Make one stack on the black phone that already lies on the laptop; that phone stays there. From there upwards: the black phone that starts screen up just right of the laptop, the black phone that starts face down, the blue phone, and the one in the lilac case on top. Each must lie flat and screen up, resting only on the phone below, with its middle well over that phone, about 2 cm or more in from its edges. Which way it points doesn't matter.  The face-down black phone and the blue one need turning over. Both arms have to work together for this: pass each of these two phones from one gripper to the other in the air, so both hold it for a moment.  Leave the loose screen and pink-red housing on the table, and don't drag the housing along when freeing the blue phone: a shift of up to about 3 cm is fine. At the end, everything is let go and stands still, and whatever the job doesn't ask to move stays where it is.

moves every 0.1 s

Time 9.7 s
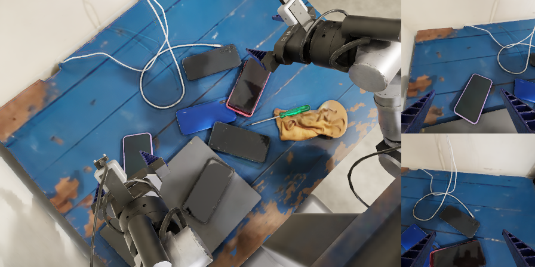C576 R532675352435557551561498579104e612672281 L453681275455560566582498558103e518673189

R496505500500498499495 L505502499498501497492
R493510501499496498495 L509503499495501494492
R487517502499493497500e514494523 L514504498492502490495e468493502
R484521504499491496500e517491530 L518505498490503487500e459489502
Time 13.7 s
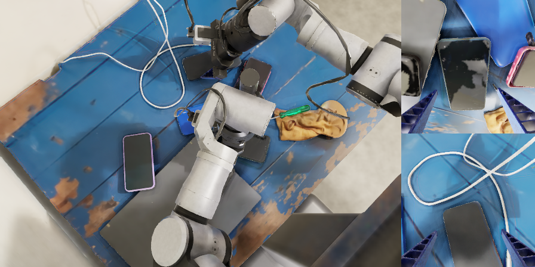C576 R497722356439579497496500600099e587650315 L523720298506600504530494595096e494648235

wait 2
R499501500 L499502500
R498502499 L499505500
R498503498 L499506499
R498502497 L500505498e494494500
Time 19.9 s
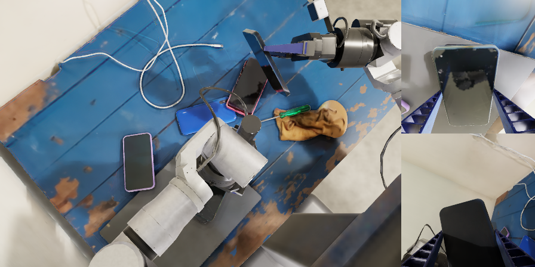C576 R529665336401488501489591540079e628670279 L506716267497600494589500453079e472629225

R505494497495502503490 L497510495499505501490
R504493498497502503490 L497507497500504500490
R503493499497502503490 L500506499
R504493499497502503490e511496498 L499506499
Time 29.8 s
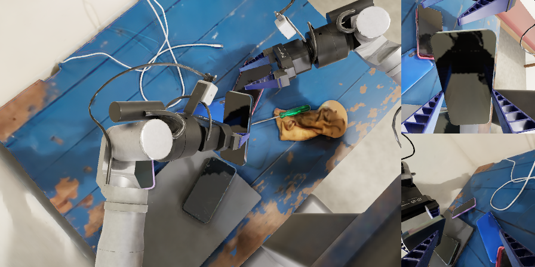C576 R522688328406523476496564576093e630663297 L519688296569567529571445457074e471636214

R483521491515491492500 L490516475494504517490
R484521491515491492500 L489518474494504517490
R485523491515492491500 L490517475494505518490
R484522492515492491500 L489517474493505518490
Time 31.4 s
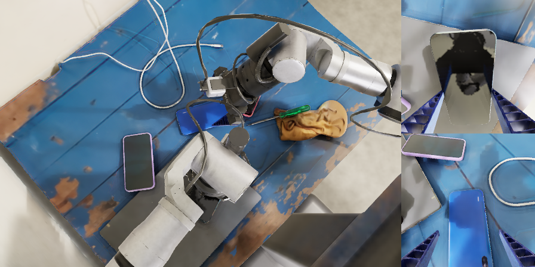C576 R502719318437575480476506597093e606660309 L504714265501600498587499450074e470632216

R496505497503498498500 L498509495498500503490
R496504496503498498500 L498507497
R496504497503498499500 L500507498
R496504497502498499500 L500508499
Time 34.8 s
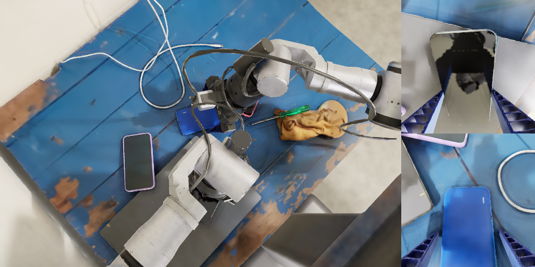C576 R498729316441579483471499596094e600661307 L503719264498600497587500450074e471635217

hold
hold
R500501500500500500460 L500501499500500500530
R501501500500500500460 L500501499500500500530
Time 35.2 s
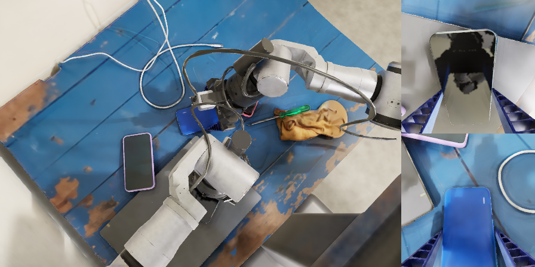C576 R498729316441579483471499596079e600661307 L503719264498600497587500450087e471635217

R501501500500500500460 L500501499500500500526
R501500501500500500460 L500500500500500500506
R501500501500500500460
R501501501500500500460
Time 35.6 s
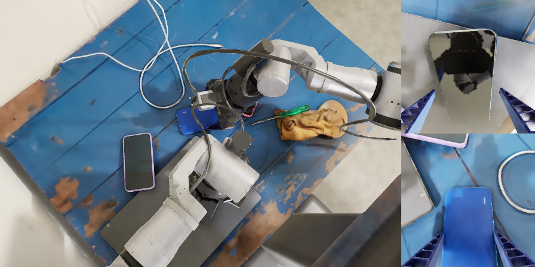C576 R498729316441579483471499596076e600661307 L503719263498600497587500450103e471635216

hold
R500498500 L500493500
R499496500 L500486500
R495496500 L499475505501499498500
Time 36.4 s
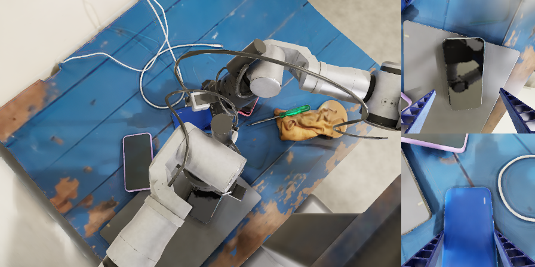C576 R495728315442580483471500596076e596660307 L505706267512599497588488455103e468629215

R485475498 L498481517502494490500
R490465499498501503490 L499485514501495491500
R496460501496501504490 L498487512501496492500
R499459503496502504490 L499488511501496493500
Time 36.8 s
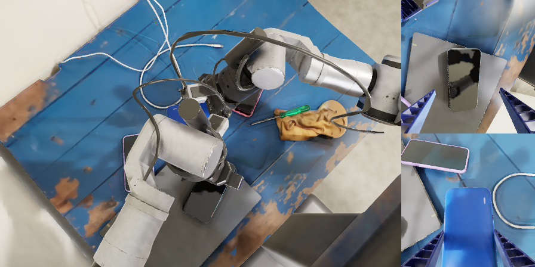C576 R492715314440577480473503596076e596658309 L505700272525597499589477460103e467628215

R501463502491504506490 L499487513501495492500
R503466501486505509490 L499485515502495490500
R506473505484507509490 L499484516502495489500
R505476504484507510490 L500484515501494489500
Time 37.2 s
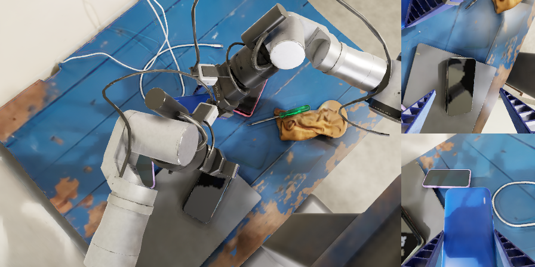C576 R494704314430565471479520596076e602659310 L506694277539592503587465465103e467627215

R505478504484507510490 L500485515501494490500
R506479504483507509490 L500485515501495490500
R506479505483507510490 L501485515501495489500
R506480505484507510490 L501484515501495489500
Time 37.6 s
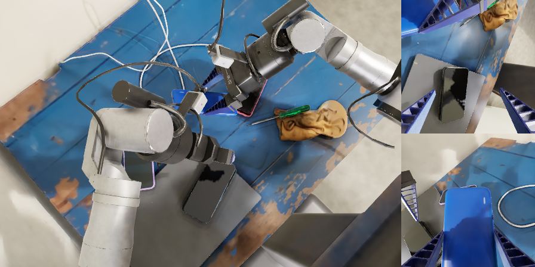C576 R497695315420547464483541590076e608662307 L506688283552585507583452471103e468627217

R506481504484507509490 L500484515501495489500
R505480503483507509490 L500484515501495489500
R505480503483507509490 L500484515501494489500
R506480503484507510490 L500484515501494490500
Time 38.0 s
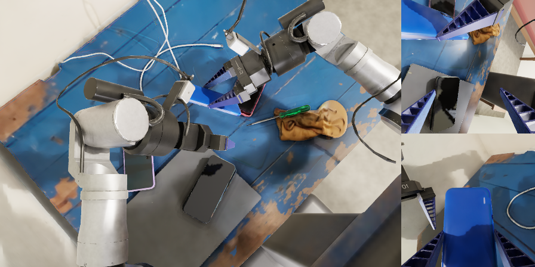C576 R500688316411528463485559579076e612665302 L507682289564576513576439476103e469628219

R506480503484507510490 L500484515502495490500
R506480503483507509490 L501484515502495489500
R506480503483507509490 L501484515501495489500
R507480503483507509490 L501484515501495489500
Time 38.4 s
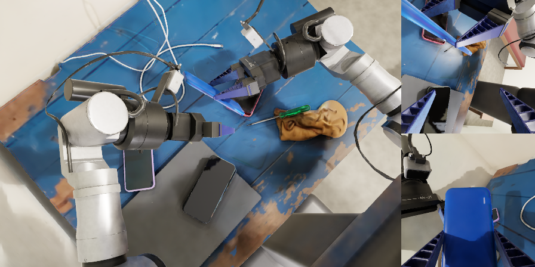C576 R503680317405507468484575565076e614668295 L507675294574564519567429480103e471629222

R507480503483507510490 L500484515501495489500
R507480503483506510490 L500484515501495489500
R507480503483506509490e507504486 L501484516501495489500
R507480504484507509490e509503486 L501484515501495489500
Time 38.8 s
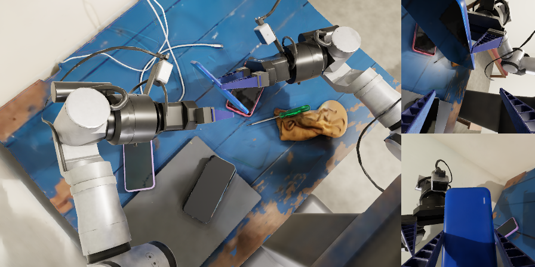C576 R506673319403488478479586546076e616670288 L508669300582552525556419484103e473629226

R507481502484507509490 L501484515501495489500e504496509
R506480502483506510490 L502484516501495489500e504496509
R507480503484506510490 L503487517501495490500
R507480504484507509490e509502482 L504486517501495490500
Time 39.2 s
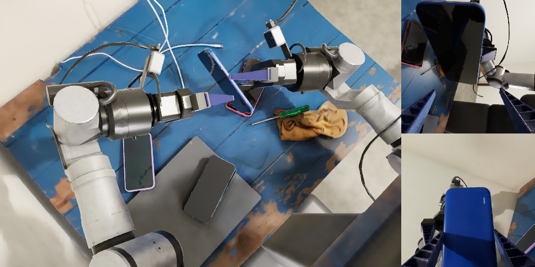C576 R508667320404473490471591530076e617672280 L509664306587540531545412486103e475628230

R506482503486506508490e512500487 L508490516501496492500
R505487499490504506490 L511496514501498496500
R503489500492503505490 L512499512500499497500
R502489500493502505490 L509499510
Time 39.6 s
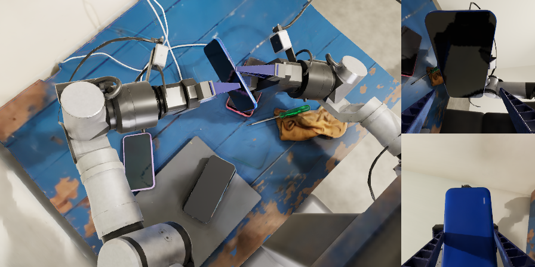C576 R511662321407464502465592517076e620672274 L513662311588533534539409487103e478629233

R501492500496501503490e510498504 L505498506
R500495500e513497510 L504499504
R499499498 L505501504
R499497498 L506501504
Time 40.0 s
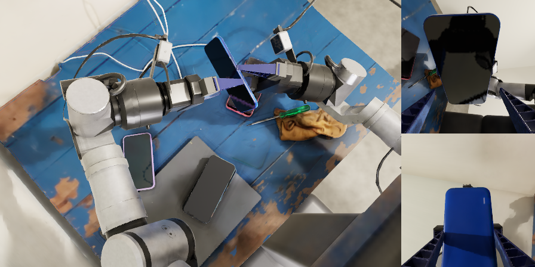C576 R511660321407463504463592513076e623671276 L515662313588532534538408487103e479629235

R500497500 L505501504
R500497500e508497509 L505501504
R500497500e509497510 L505501504
R499500498 L504501503
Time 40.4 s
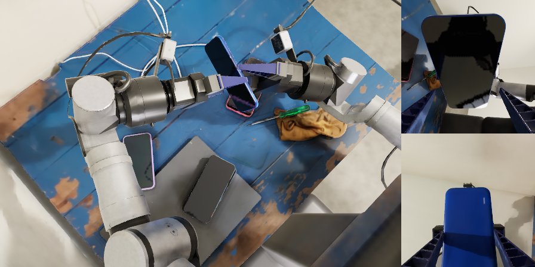C576 R511660321407462504463592514076e625671278 L517662315588532534538408487103e480629236

L502500502
R500499502
hold
hold
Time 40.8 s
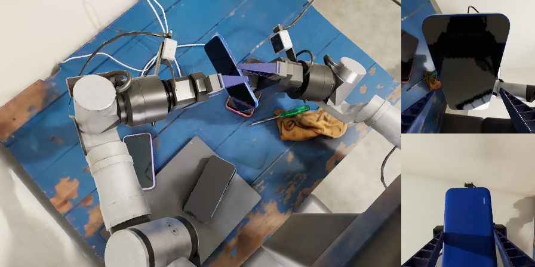C576 R511659321408462504463592514076e625671278 L517663315588532534538408487103e480629236

hold
hold
hold
hold
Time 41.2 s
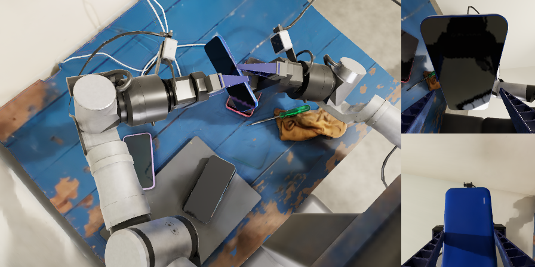C576 R511660321408462504463592514076e625671278 L517662315588532534538408487103e480629236

L500500500500500500460
L500500500500500500460
L500500500500500500460
L500500500500500500460
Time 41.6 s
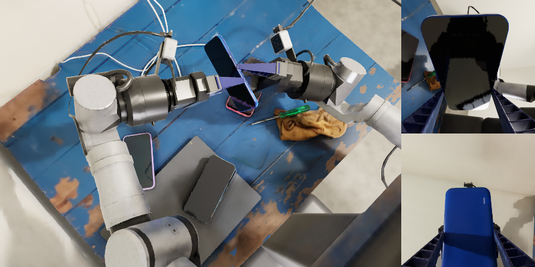C576 R511660321408462504463592514076e625671278 L517663315588532534538409487076e480629236

L500500500500500500460
L500500500500500500460
hold
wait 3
R500500500500500500528
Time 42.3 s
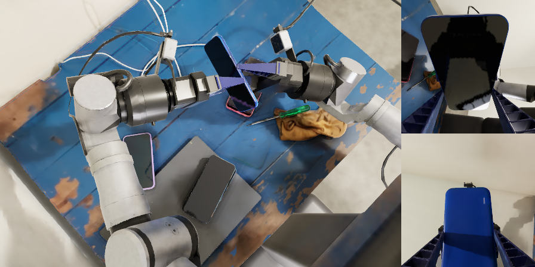C576 R511660321408462504463592514077e625671278 L517663315588532534538409487076e480629236

R500500500500500500528
R500500500500500500524
R500500500500500500506
hold
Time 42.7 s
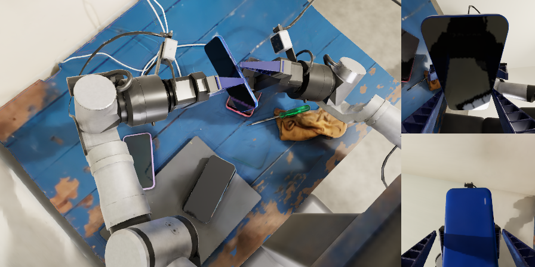C576 R511660321408462504463592514102e625671278 L517663315588532534538409487076e480629236

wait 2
R501500500 L492498493
R502501501 L484496486500501501490
R504501502 L482506478498504508490
R506502504 L487516473497507515490
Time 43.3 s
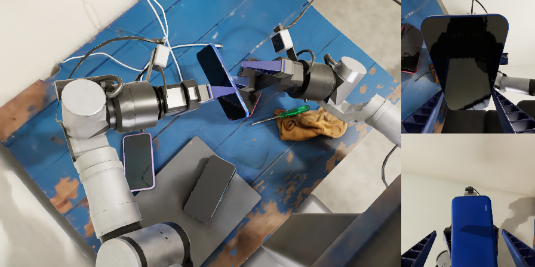C576 R511659321408462504463592514102e625671279 L512663310588536532542410487076e478628233

R506503505e508497507 L492520472496509517490
R506503504e508497507 L494521474496509517490
R504504502 L495521475496509517490
R505502503 L496520476497509517490
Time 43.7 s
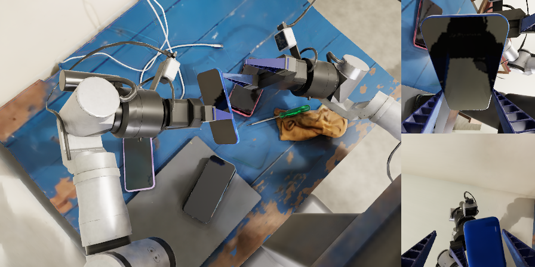C576 R514660323408462504463592514102e627670281 L509673298577561517563424485076e473626228

R506503504 L496521477496509517490
R506503504 L496521477496510517490
R506503504 L496520477496510517490
R506502504 L496520476496509517490
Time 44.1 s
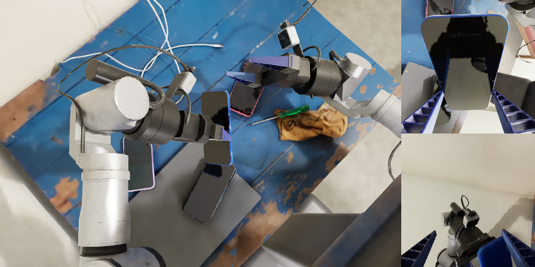C576 R516661324408462504463592514102e628669282 L507682289562579504577440480076e471623225

R506503504 L496521476497509517490
R506503504e506497505 L496521476497510517490e495489495
R506503505e506497506 L496520477496510517490e496489498
R505504503 L494521477496509518490
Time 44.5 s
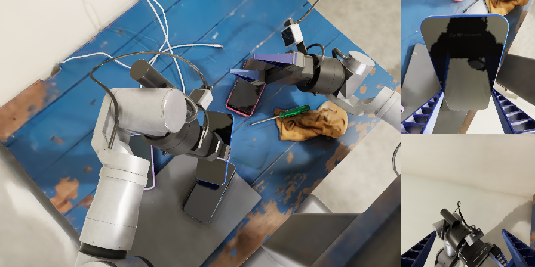C576 R518661326408462504463592514102e630668283 L506689281543590494586457473076e469620224

R505503503 L495521476496509517490
R505502504 L495520475496510517490
R505502504 L495520476496510517490
R505502504 L496521476496510517490
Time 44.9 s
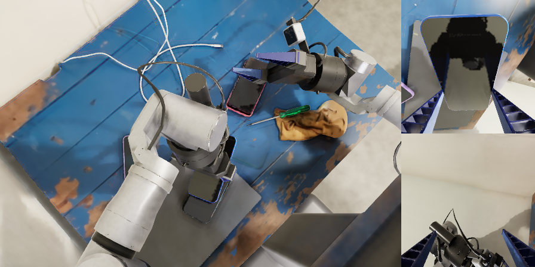C576 R520662327408462504463592514102e630668284 L503698271518597485590477464076e469620225

R506502504 L497522476496510516490
R506502504 L497521477496509516490
R504502503 L498513485497506510490e504496510
R503502503 L499513490498504506490e504496508
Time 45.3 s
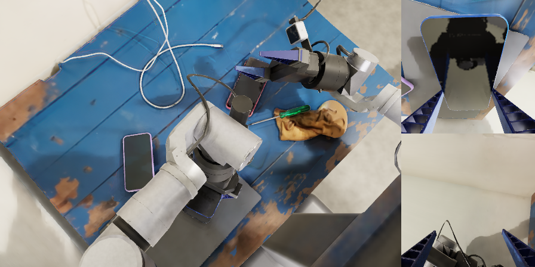C576 R521663328408462504463592514102e631668284 L502706263496598479589494454076e472620229

R503501502 L496515494499503506490
R503501502 L499517491498503505490
R502501501 L499514493499502504490
R502501502 L499512494499502503490
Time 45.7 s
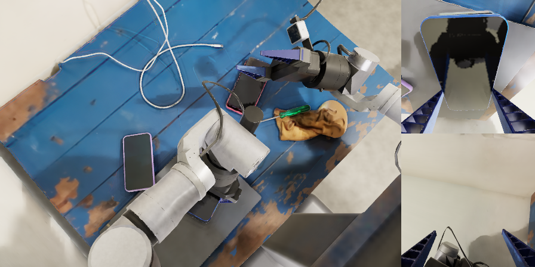C576 R522663329408462504463592514102e631668284 L501711260488597478587499451076e473622231

R502501501 L500509495499502502490
R502501501 L500506497
R503501502 L499505499e501496504
R505502504 L499506499e501496504
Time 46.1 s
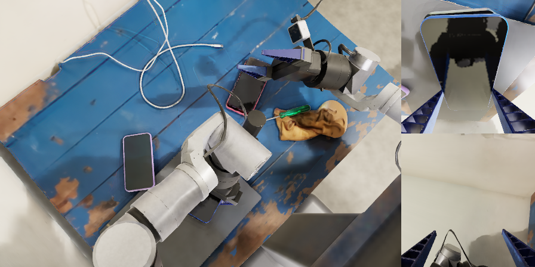C576 R523663329408462504463592514102e631668285 L501714259488597478587500450076e474622232

R505502504 L498506499
R505502504 L499506500
R505501503 L499507500
R503501502 L499505499
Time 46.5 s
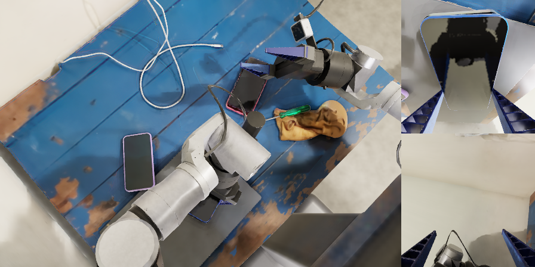C576 R525663331408462504463592514102e632667285 L501716260487597478587500450076e474622232

L499502499
L499501499
L499501499
L500501499
L500501499
L500501499
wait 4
L500501499500500500521
L500501499500500500521
